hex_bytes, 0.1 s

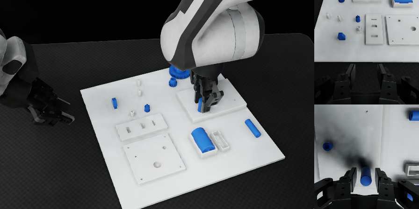R 113 650 642, 0 100 -2, 36 -1 -93, 29. L -199 591 553, 60 76 23, 36 -1 -93, 34. Camera 700, 0 72 70, 100 0 0

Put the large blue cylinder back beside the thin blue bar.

7FF7FD7E7800800800A8B80080080080080080098E
